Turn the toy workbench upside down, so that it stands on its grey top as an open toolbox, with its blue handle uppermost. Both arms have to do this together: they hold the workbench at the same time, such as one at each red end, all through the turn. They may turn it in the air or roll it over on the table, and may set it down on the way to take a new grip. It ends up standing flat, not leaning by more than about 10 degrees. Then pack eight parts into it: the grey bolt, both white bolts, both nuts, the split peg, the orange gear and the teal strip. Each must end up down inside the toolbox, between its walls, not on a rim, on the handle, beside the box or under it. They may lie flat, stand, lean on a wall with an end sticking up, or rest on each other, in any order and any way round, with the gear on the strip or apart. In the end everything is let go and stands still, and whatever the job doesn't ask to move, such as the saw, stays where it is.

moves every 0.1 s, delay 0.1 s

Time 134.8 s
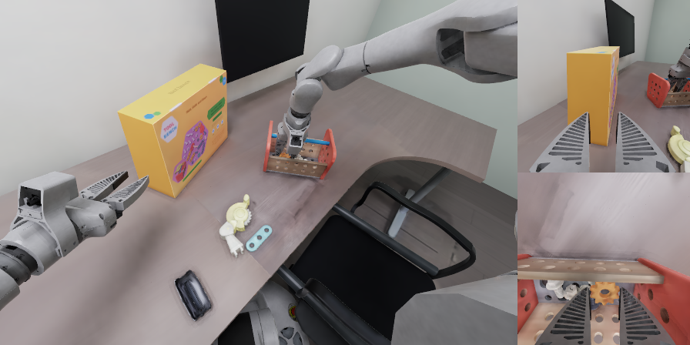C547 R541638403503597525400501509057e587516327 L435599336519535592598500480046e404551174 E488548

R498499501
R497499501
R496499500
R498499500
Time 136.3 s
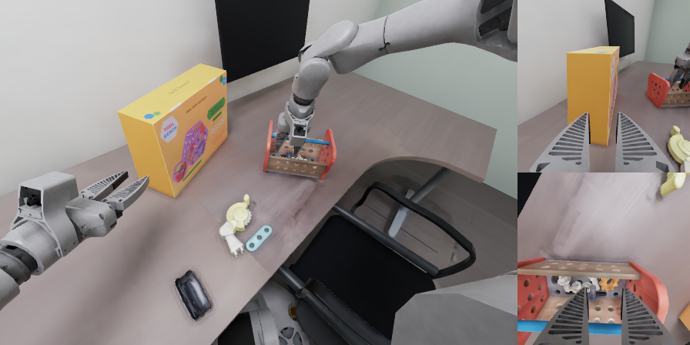C547 R538622392503597523400501509058e594507322 L435599336519535592598500480046e404551174 E488548

R494495445500505502500e530497480
R491508441491511506500e523510486
R488514444482516510500
R489519448477518511496
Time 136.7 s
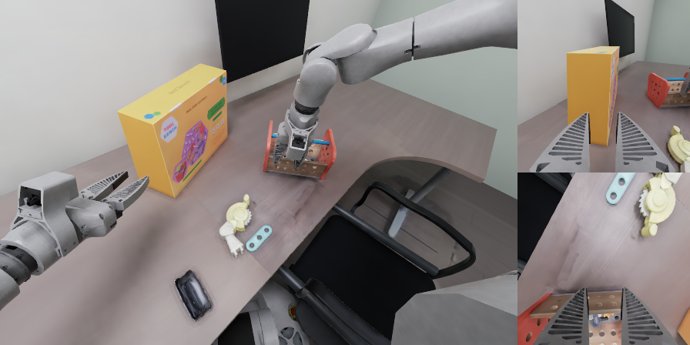C547 R533623368497600509403495524058e602508317 L435599336519535592598500480046e404551174 E488548

R490520452476519511500
R491522454476519511495
R491522454475519511500
R491521454475519511500
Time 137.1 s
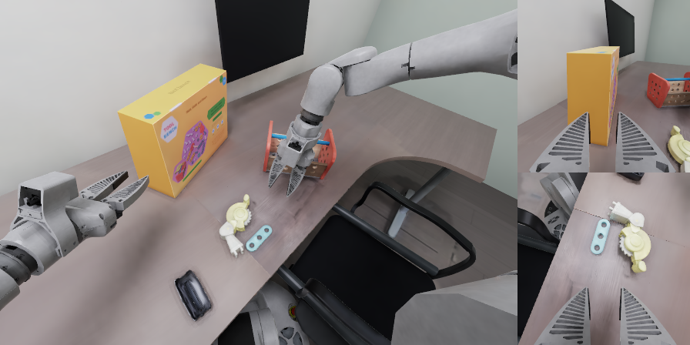C547 R529630351481596481413493548052e604515316 L435599336519535592598500480046e404551174 E488548

R491522455476518511500
R494518465482513508500
R498513476488509505500
R500507488494505502500
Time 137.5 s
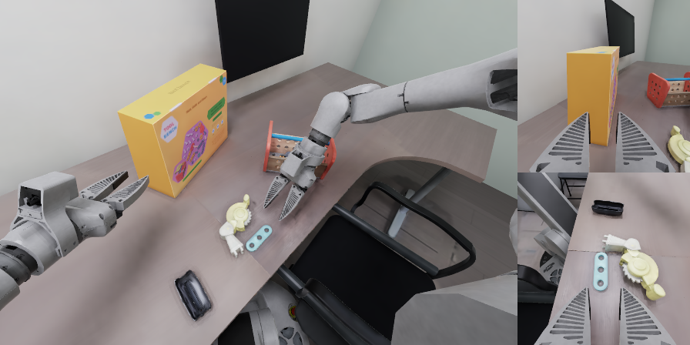C547 R524636334461583459427499568052e607526314 L435599336519535592598500480046e404551174 E488548

R502504495
R502502499
R502501499
R502501499
R502501499
R502501499
hold
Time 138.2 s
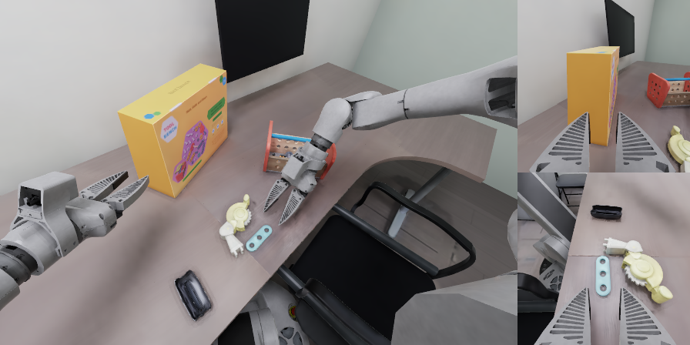C547 R524637334460582459428500570052e608527313 L435599336519535592598500480046e404551174 E488548

hold
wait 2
R497507496500498500500
R494513492500496500500
R490520489500497500500
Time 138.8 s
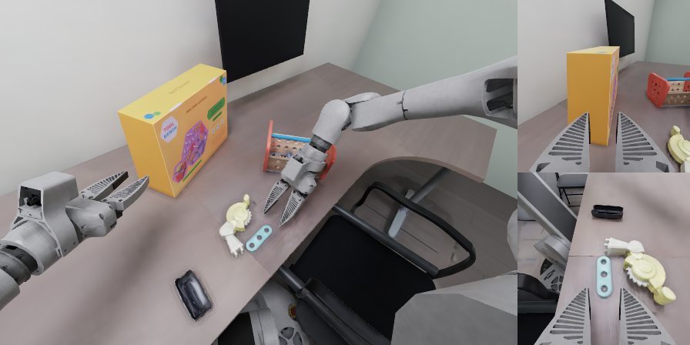C547 R524640332461582457427501568052e607528314 L435599336519535592598500480046e404551174 E488548

R488523489
R490521490
R491517491
R493513494
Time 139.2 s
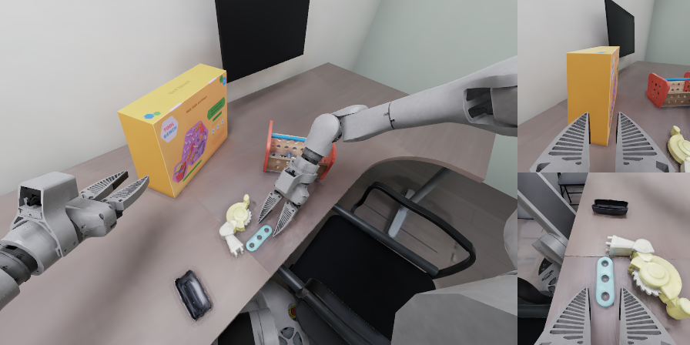C547 R521647328461582457426501568052e605531315 L435599336519535592598500480046e404551174 E488548

R494510495
R496506498501499500495
R497502500501499500495
R498501501501499501490
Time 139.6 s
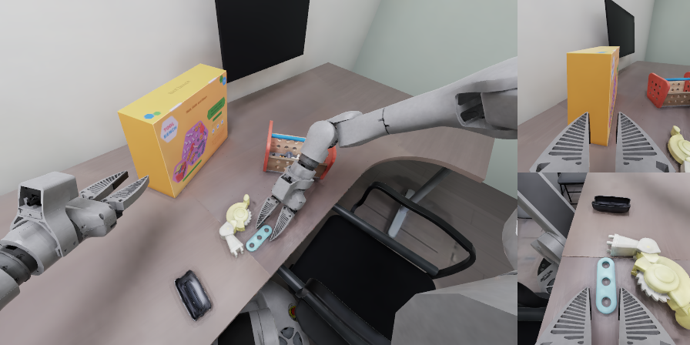C547 R519650326462582457426501567048e604533316 L435599336519535592598500480046e404551174 E488548

R498500501501500501490
R498500502500500501490
R499500502500500500490
R499500500500499500490
